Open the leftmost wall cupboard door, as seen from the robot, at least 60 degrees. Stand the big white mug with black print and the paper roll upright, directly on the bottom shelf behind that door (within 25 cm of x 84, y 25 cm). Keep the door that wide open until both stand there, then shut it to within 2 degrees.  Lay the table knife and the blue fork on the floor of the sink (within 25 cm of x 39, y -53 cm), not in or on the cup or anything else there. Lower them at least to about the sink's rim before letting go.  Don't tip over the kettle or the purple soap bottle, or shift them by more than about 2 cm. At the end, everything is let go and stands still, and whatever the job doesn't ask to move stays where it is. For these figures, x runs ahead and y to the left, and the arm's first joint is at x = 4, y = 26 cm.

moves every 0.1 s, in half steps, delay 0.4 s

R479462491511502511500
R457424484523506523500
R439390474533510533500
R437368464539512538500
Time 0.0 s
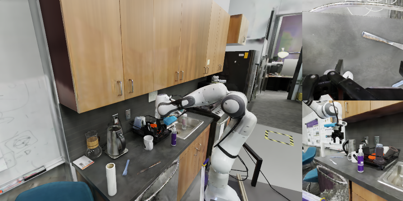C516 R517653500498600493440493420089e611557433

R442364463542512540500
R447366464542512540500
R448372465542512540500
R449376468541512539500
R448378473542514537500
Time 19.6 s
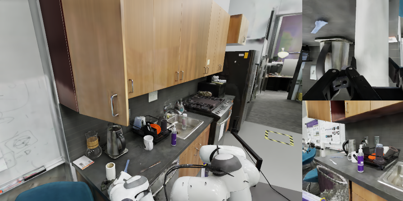C516 R438676428457540581411499454051e576613359

R565376563502476497490
R589390591502470494490
R604406608502468494490
R606410609502466494490
R601406605502464494490
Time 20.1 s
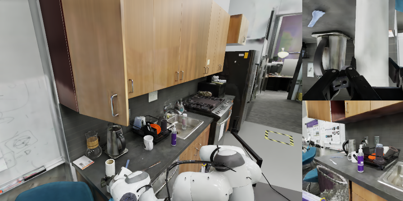C516 R438667429453539579413496450051e579609360

R584390595504466495490
R569376584504466495490
R546362568504468495490
R529354555504470495490
R510350540501472496490
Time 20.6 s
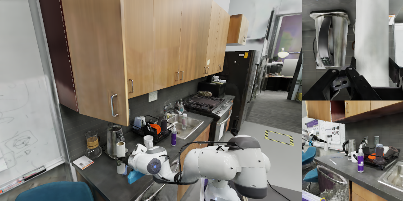C516 R452649447437539567426497433051e591594365

R495348529501474496490
R478344519501476496490
R465342513502480497490
R459340511504482495490
R456336509504484495490
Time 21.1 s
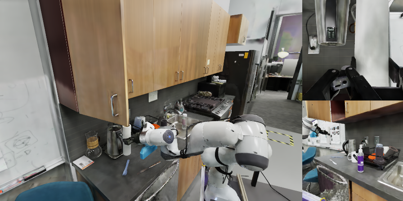C516 R459622460425539554440497420051e600575381

R454334507506484495490
R454332507505486496490
R454332507505486496490
R456330509502486497490
R457330507502484497490
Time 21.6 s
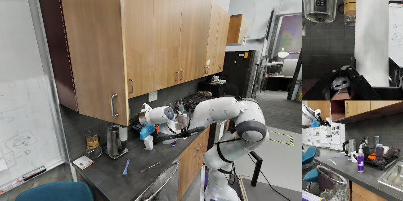C516 R452595461420539544450496413051e608563402

R458328506502484497490
R456328504502484497490
R458326503502484497490
R458324503502482497490
R458324503502482497490
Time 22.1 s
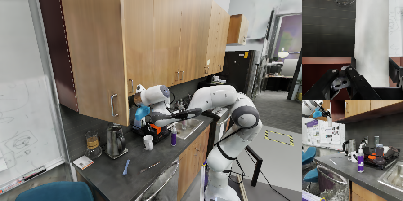C516 R443568462416539538458497409051e607558417

R470366500501484498490
R482410497500488497490
R495448494500492497490
R505464491501494498490
R513466490501494498490
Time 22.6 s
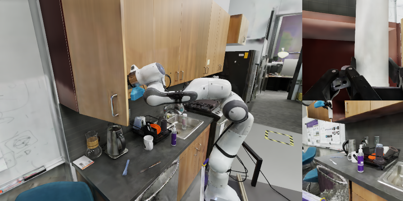C516 R435542464414539532464498407051e600557426

R517464491502494497490
R519468492
R515478497
R511492499
R507502500
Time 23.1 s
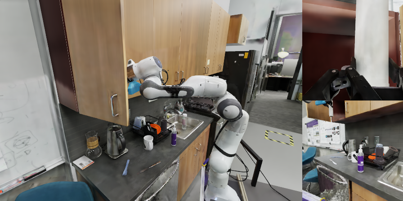C516 R433539464413540530466497406051e596557429

R506506502
R504506501
R504504501
R504504501
R504504501
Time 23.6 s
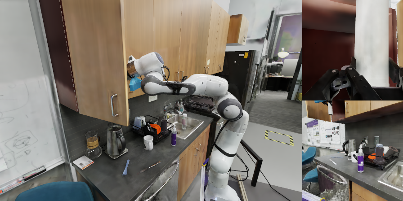C516 R434535463413540528468499405051e597557429

R504504501
R503504500
R503502500
hold
hold
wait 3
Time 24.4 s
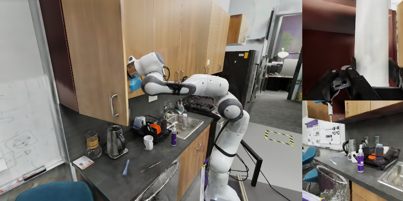C516 R435535463413541529468499405051e596557429

R470504512
R443508522
R421510528501502498490
R396506534
R384502537
R384498540500502500490
R383496541
R383494541497502500490
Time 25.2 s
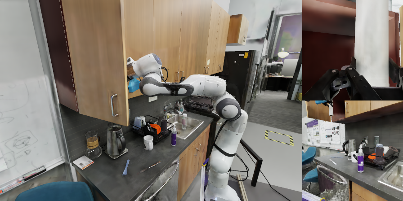C516 R431538465414542529468500405051e593557431

R394492537
R393496534496502502490
R390502534
R396510531496502502490
R402516529495502504490
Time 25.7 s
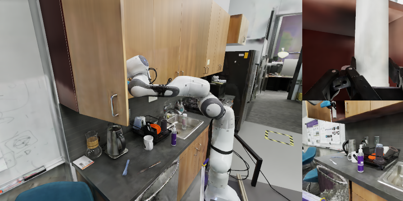C516 R413541471415544530468504405051e575563440

R423518524495502504490
R441520521
R461516515
R471516511
R477516507500502500520
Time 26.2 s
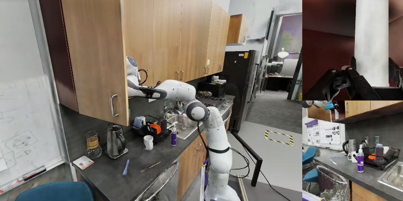C516 R401544475416545529469503405051e560571446

R480516507501502498520
R481516505501502498520
R484510505500502500513
R489496504
R498488503
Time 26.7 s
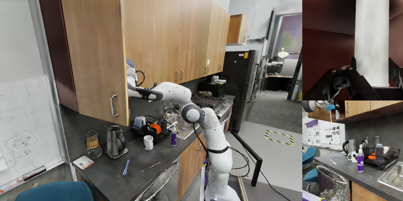C516 R397545477415545529469502405058e554575447

R503486500
R504490498
R504496498
hold
hold
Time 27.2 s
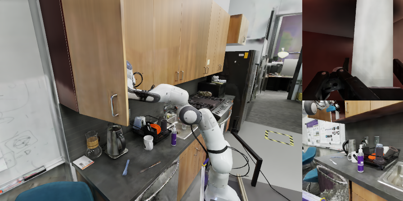C516 R394547477416545529468502405071e551578448

R503504500
R530498490
R557490481
R564488479
R587486476
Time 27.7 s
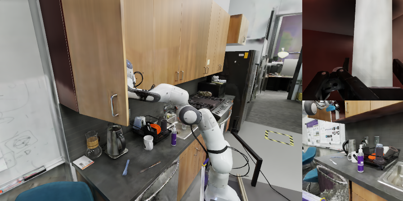C516 R394546477415544529468501405071e552577447

R600490471
R596500473500500500500
R604504474
R611510474502502501500
R609512476
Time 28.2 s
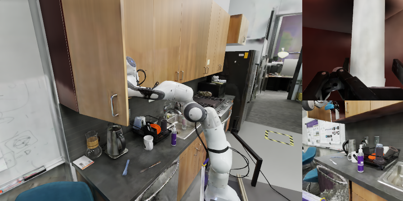C516 R402541474415543529468501405071e561571446

R615512478502502504483
R618512477502502507483
R615514482504502508487
R596518496506504505500
R588518504506504505483
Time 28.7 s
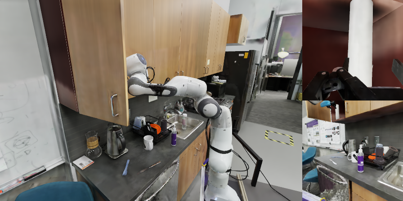C516 R416537467414542528469499405068e578561439

R577516508506504505483
R570512511505502506486
R563510510505502506500
R557508511504502505500
R550508511
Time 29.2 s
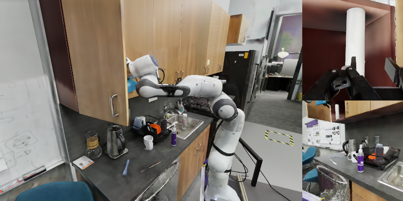C516 R429537461412538528469498405040e592557430

R545506510
R543506510504500505500
R541506509504500505500
R538506509504500505500
R533508510
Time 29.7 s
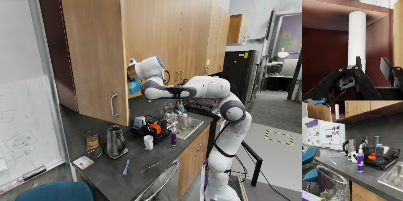C516 R435537460412536530467498405037e599557425

R527506511
R523508513
R519506515
R519506515
R517506513
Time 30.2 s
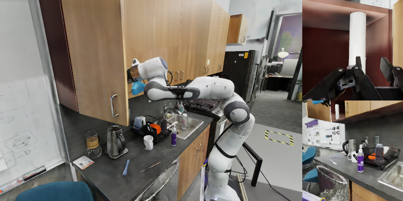C516 R438536459411535530467498406037e602557423

R516506512
R512504507
R509502502
hold
hold
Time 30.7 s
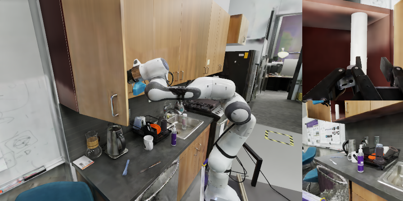C516 R440537461411534530467498405037e603557422

R496500499
R494500501
R494500501
R494498501
R494498501
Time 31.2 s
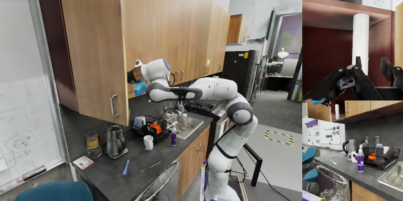C516 R442537461411533531467499406037e605557421

R494498501
R494498501
R494498501
R493502502e494500505
R493514510494502498500e492498507
R491532518489506494500e490498510
R490554530483510489500e486498515
R491580541475518486500e484498518
R494602551471524482500e481498521
R498622559466530479500e480498523
R503638565464536478500e478498526
R510652573463542476500e475500529
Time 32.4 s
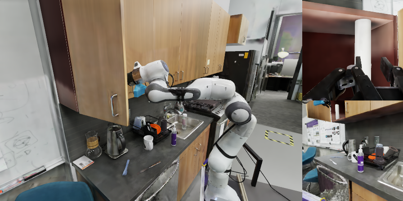C516 R440544465413538531465495406037e603557423

R519662577461548475500e472500529
R528672582462554474500e471500531
R538676585465560473500e468502531
R550678586468566473500e467504533
R561678587472570474500e464504533
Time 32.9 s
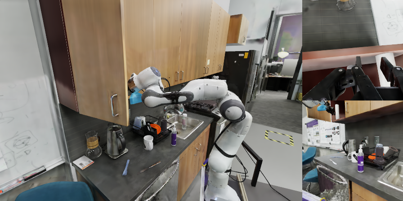C516 R439570477427558536446482418037e598557428

R573674586477574475500e464506533
R583668586483578477500e463508532
R591658585489580479500e464508530
R598648583496580479500e462510529
R605636580502578481500e464510528
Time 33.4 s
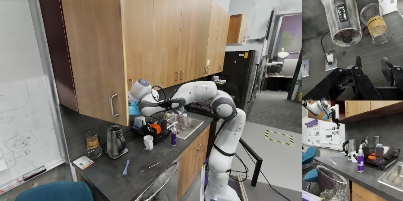C516 R447605493455578544417480449037e591557434

R607622577509576482500e465512526
R610608574515574484500e466512524
R608592570521570486500e467512523
R604578565524564488500e470512520
R599564558529560489500e472512516
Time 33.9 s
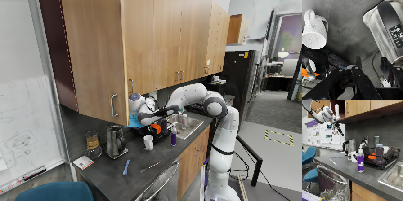C516 R463634507487585550401492488037e584559440

R593550553530554490500e473512515
R583536546530546493500e477510513
R571526542529540495500e483508509
R560514536526534495500e485506506
R550506531524526498500e489506504
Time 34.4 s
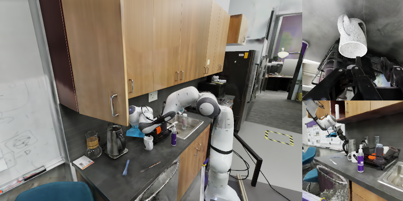C516 R483654519520579558405502530037e578562445

R536496522521520499500e494502501
R525490517516514499500e498500499
R517486511513510500500
R513484510513506500500
R511482509513506500500
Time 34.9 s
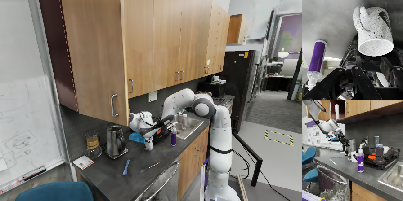C516 R493661524533573560411502546037e574564447

R513482510513506500500
R510486507510506500500
R506490505506504502500
R505494504
R503496502
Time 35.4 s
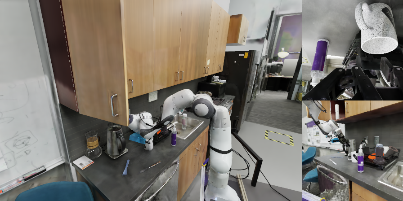C516 R494660525535570562413500548037e574564447

R503496500
R501496498
R501496498
hold
hold
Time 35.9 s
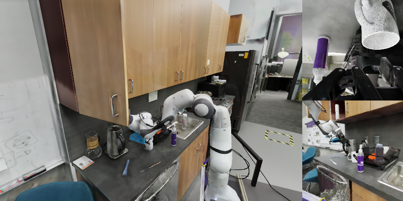C516 R495659526536569563414499550037e574564447

hold
hold
hold
hold
hold
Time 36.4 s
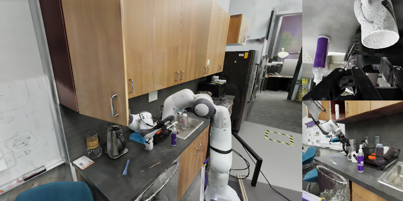C516 R495658526535569563414498550037e574564447

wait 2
R509522517508498493500
R520546533517498488500
R524556541523500487500
R525574549521502489500
R521582554520502490500
R517576553516502492500
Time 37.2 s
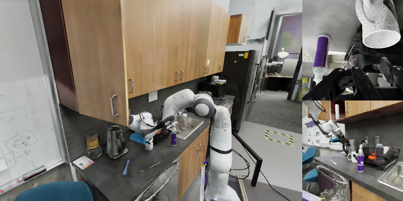C516 R497659527536566566413499549037e573564447

R509568547511502496500
R504558541507500498500
R499546534
R496540532
R493532525
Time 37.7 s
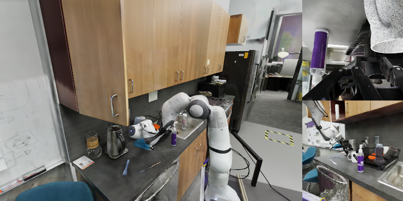C516 R503670535541556572413500550037e569567450

R491524518
R489520514
R487518513
R487516513499500504463
R489516511499500504463
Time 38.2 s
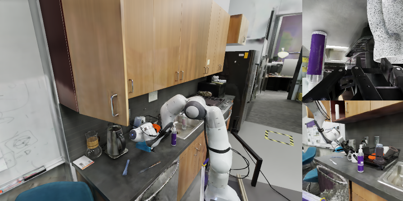C516 R505676539542553573413501550037e566569453

R489514511500500503466
R490510510500500503477
R494508505500500500488
R499508502500502500492
R497508500500502500492
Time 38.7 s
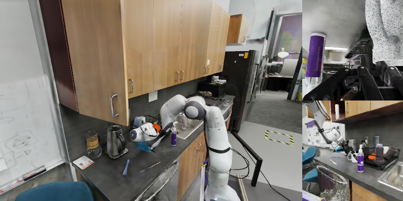C516 R505677540541554574413499549013e565569453

R497508500500502500492
R498508499
R500508497
R500508497
R501508496
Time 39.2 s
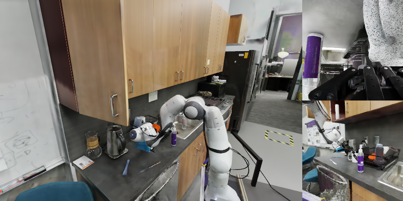C516 R504677541541554574413499549008e565570454

R496462489498498499492
R489418481498496499492
R476376466498484499492
R467336452498474499492
R481352455498478499492
R484346445500474497492
R489348436500468497492
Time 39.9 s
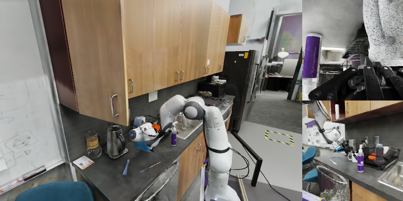C516 R501675540539554575412498547008e566569453

R483340427499462494492
R495372438498468496492
R493366437500466497492
R492362436500464497492
R482348428500458497492
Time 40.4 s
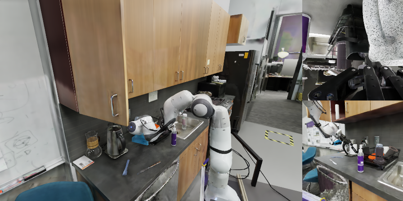C516 R492655535527554580406497534008e574564447

R478336423500456497492
R496370436500466497492
R497372438501466496492
R493370434499464494492
R482356428499458494492
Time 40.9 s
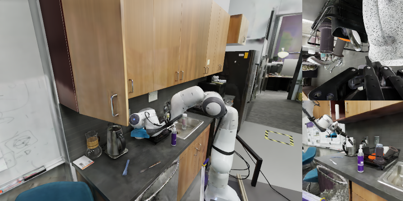C516 R483632525507554584401497511008e586559439

R476342423500456497492
R488370440501466498492
R487368442501466498492
R482366441501464498492
R470350434500458497492
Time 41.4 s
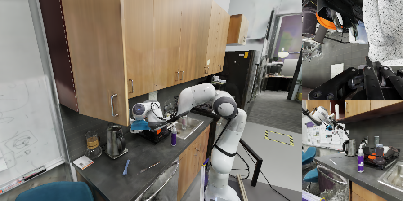C516 R476612515489554583401498489008e596557433

R467336432501454498492
R466330429501454498492
R468330430501454498492
R465332430501452498492
R462334431501452498492
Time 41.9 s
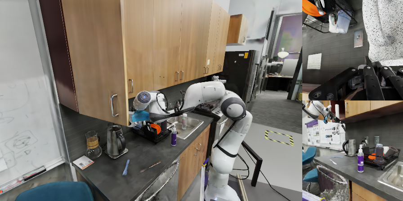C516 R468592504472554579406498467008e603556430

R462334431503452500492
R461334432503452500492
R457336432502452501492
R451336432502452501492
R447336431503452500492
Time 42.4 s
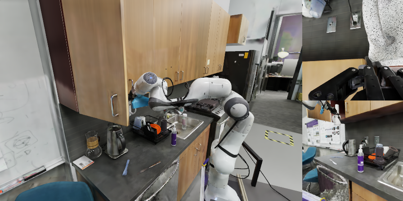C516 R459566493452554569418498443008e605556430

R461376452503464500492
R478416470503476500492
R494450485502486497492
R503466490502492497492
R510468487501494498492
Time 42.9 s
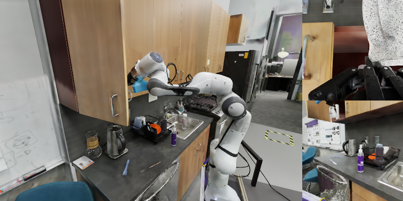C516 R450542481435554553435497424008e602556432

R515466487501494498492
R516470489
R513480493
R510492497
R507500498
